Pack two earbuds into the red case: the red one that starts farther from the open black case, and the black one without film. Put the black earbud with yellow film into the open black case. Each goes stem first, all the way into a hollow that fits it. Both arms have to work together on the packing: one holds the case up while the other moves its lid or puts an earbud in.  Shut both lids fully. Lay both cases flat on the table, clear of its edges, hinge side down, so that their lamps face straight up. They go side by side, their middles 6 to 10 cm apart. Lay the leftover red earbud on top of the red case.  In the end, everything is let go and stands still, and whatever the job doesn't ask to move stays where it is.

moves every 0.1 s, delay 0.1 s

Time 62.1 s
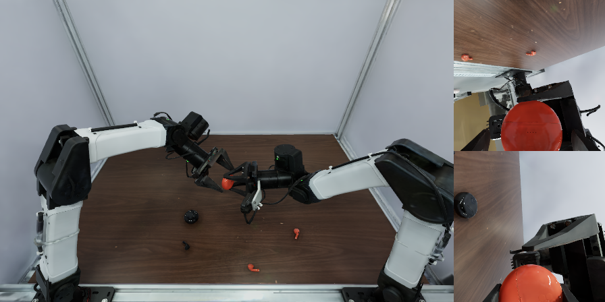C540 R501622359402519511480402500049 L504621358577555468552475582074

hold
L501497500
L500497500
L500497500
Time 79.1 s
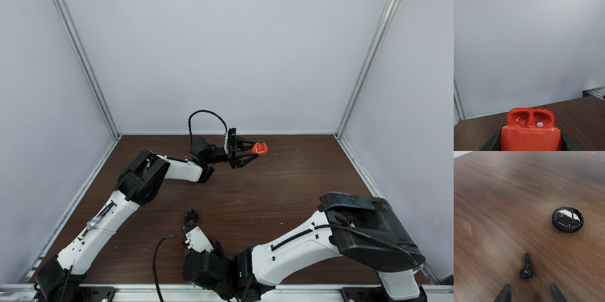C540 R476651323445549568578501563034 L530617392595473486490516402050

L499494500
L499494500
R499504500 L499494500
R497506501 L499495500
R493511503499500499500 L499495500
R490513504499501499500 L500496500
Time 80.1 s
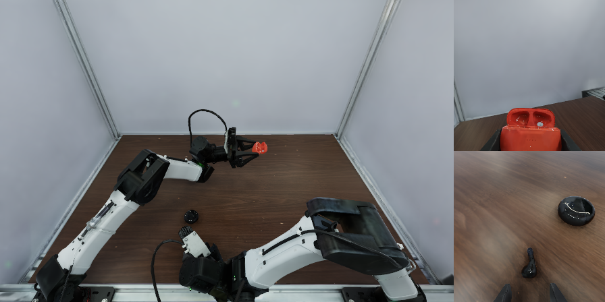C540 R474657323446551568578499563034 L530616392595473486490516402050

R492501507500501501500
R492501509
R492500510499502501500
R493499511
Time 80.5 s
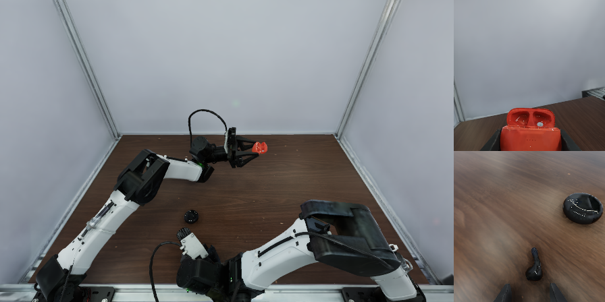C540 R472660324447551568578499563034 L530616392595473486490517402050

R495499510
R497499509
R498499507
R498498507
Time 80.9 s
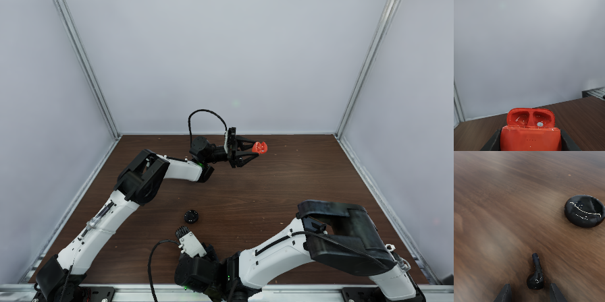C540 R471660324447551568578499562034 L530616392595472486490517402050

R498498507
R498498507
R498498506
R499500504
hold
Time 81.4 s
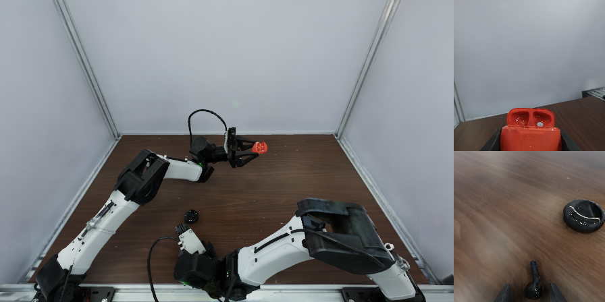C540 R470659326447550568579500561034 L530616392595472486490517402050

R501502499
R502502499
hold
hold
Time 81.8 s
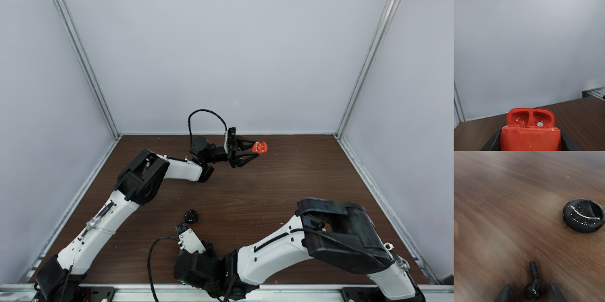C540 R471659326447551568579500561034 L530616392595472486490517402050

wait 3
R500500500 L503502497501501499490
R500500500 L505503494
R501500501 L514508486502502499490
R500500502 L523516479502503500490
R500500502500501500494 L530519473500503500490
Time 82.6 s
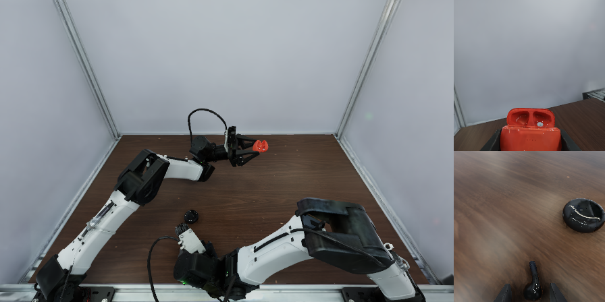C540 R471659326447551568579500561034 L531614390594471484489520403050

R500500502500501500493 L533523472
R500500502500501500486 L526528480496499502490
R500499502501501500489 L518530490495497504490
R500499502501501500485 L509531500494496504490
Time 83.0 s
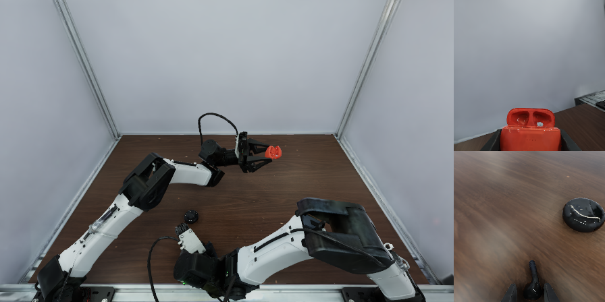C540 R471660326448551568579499561019 L541611378592468477484525404050

R500499502501501500491 L504532506494496505490
R500499502501501500494 L502531509493496505490
R500499502501501500495 L502531508494497505490
R500499502501501500495 L502531508493497506490
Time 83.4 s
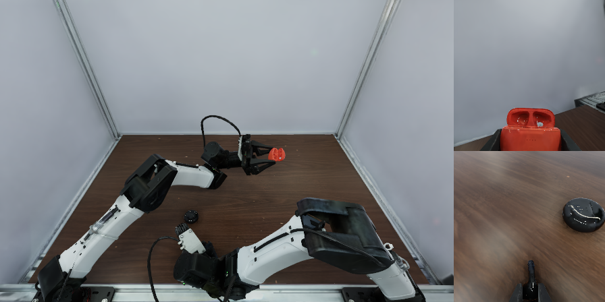C540 R471660326448551568579499561015 L541611378592468477485525404050

R501499502500501500495 L502531507494497506490
R501499502500501500505 L502530507494497506490
R501499501 L501524506495498504490
R501493501500500501500 L501517504497499502490
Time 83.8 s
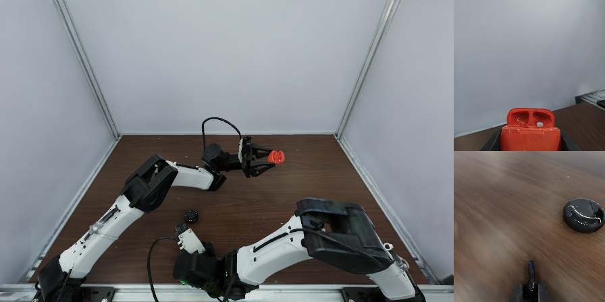C540 R471660327448551568579499561015 L542615379593470480486521403050

R501488501500500502500 L500513503
R507476503 L500509501
R513464506498499502500
R529449512495498499500 L499496500
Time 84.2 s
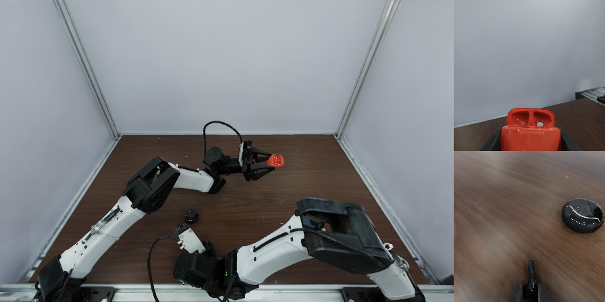C540 R472658327449552569580498561015 L542620379594472482487518403050

R542439516493496497500 L499494500
R555437519490494494500 L499495500
R563443519488492490500 L499495500
R568453519486491487500 L499495500
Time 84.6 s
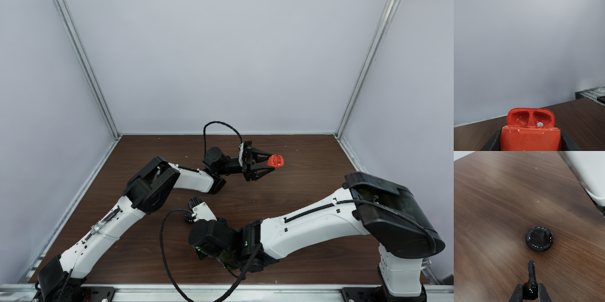C540 R483639335449554567581502559015 L542620379594472482487518403050

R571462518486490484500 L499495500
R572470517486490484500 L499495500
R572473517486490484500 L499495499
R570472519487490485500 L499495499
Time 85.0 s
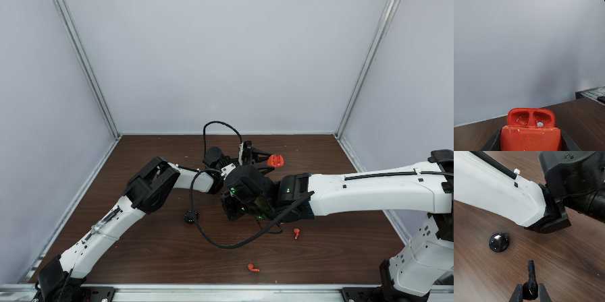C540 R504622347454564561581501559015 L542620380594472482487518402050

R566467522488491487500 L500495498
R564464524488491488500 L500495499
R563466525488490487500 L500496499
R559474522486489486500 L500496499
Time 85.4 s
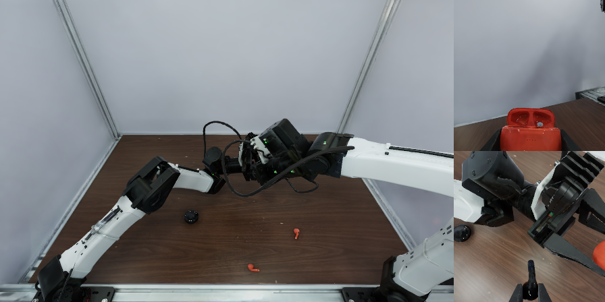C540 R526611361464575556582497557015 L542620380594472482487518402050

R553481519485489485500 L500496499
R535498511484488486500 L500498499
R521511503483488488500 L500498499
R507517493486488492500
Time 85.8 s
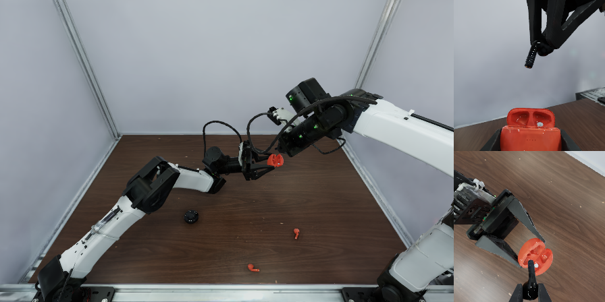C540 R544601373474583550582491557015 L542620380594471482487518403050

R499514488489490496500
R494506487493492500500
R494501490496494502500
R493499493497495503500
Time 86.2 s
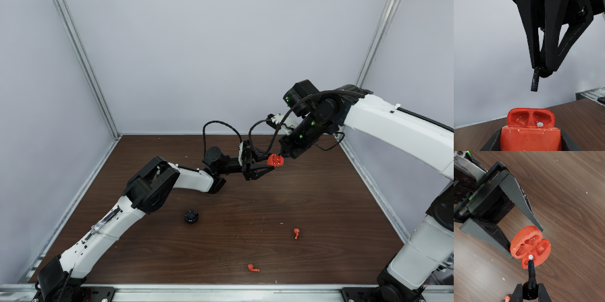C540 R546606373479589540578491562015 L542620380594471482487519403050

R493499494498495503500
R493499494498495503500
R493499494498495503500
R494499495498496503500
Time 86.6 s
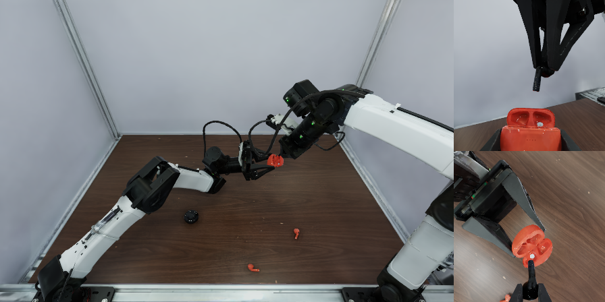C540 R546606372478589539577492563014 L542620379594471482487519403050

R495499496499497502500
R497498498
R499498499
hold
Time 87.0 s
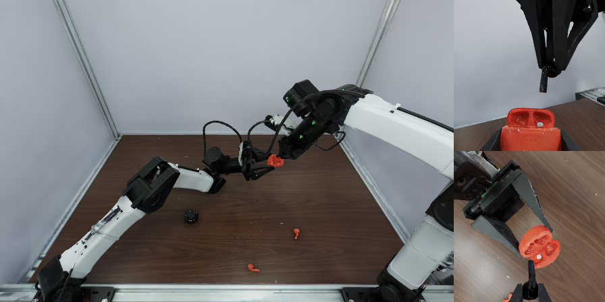C540 R544606371475589537575494566014 L542620379594471482487519403050

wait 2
R501501501500499502500
R502503502500498504500
R502507503499496505500
R502511504499495506500
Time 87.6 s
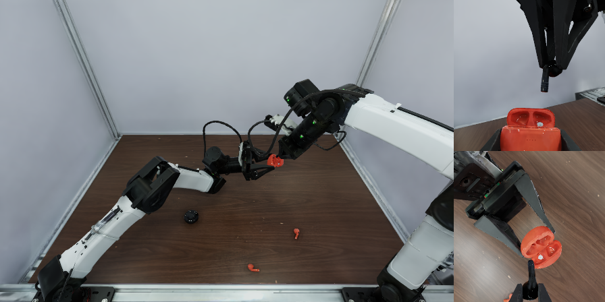C540 R544606371473589536574496567014 L542620379594471482487519403050

R499513504499495504500
R496512503499496503500
R494509503499497502500
R495512504
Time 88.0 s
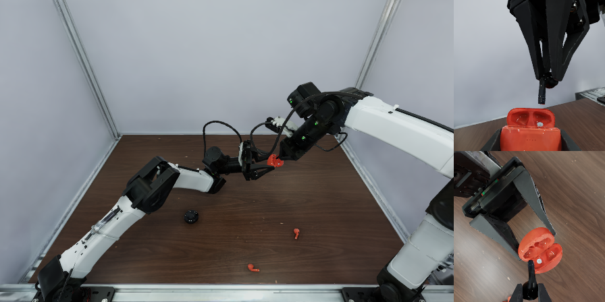C540 R545609372469589533572499570014 L542620379594471482487519403050

R496515504498499500500
R497515504
R497516504497500499500
R497517504497500498500
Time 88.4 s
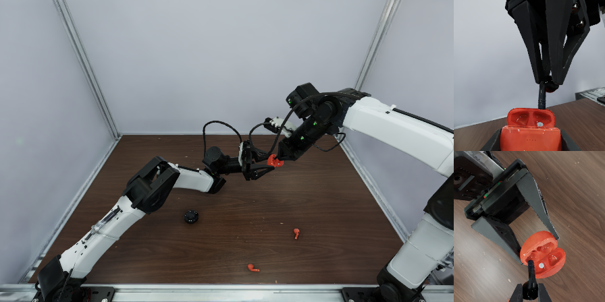C540 R544609373468589532571500571014 L542620379594471482487519403050

R497516504497500499500
R497514504
R498509503
R498507502
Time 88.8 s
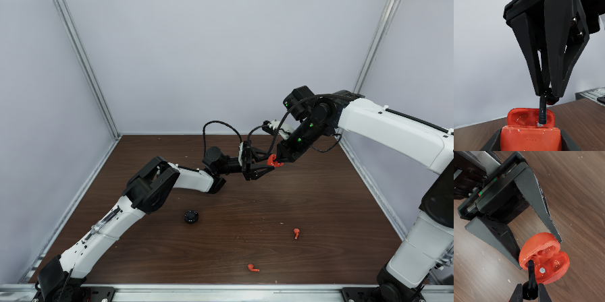C540 R543612373469590530571501571014 L542620379594471482487519403050

R498507502
R498507502
R499507502
R500508501
R501507500
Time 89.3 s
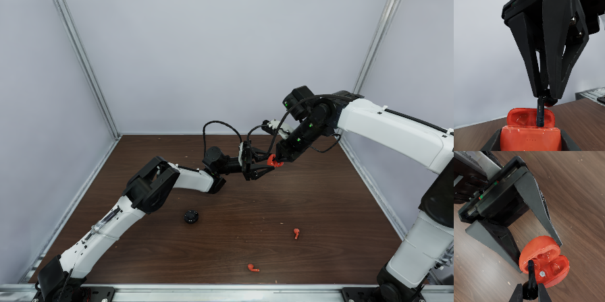C540 R543612374468590531571501571014 L542620379594471482487519403050

R501504500
R501503499
R501503499
R501503499
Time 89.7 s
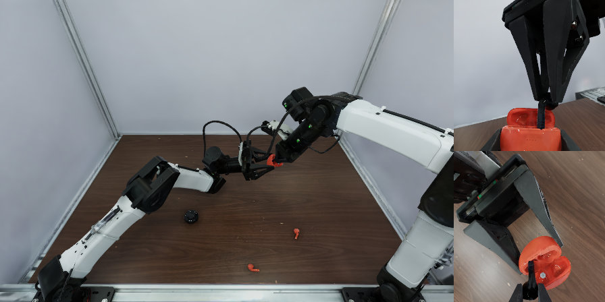C540 R542613374468590531571501571014 L542620380594472482487518403050

R501503499
hold
R500497499
R500496499
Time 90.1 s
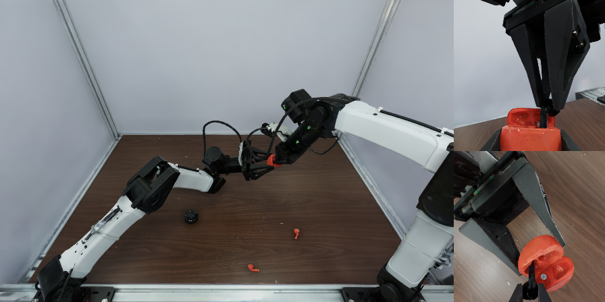C540 R543615374469591529571501571015 L542620380594472482487519403050

R500496500
R501496500
R500496500
R500497500
R500496500
R500497499
R500497500
R501497500
R500497500
R500497500
R500497500
R499498501
R497499503
R496501505500500499500
R495503506
R495507507499500498500
R495513506497500498500
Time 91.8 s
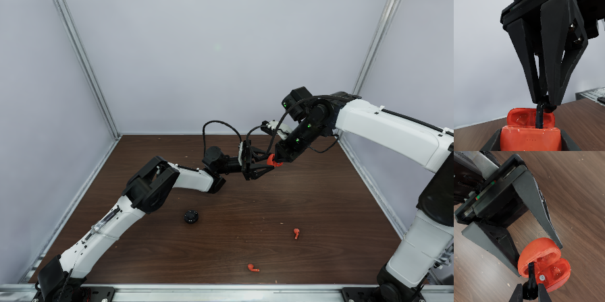C540 R542613375468590530571501571015 L542619380594471482487519403050

R494515507497500497500
R495513505498500498500
R496509503
R498507503
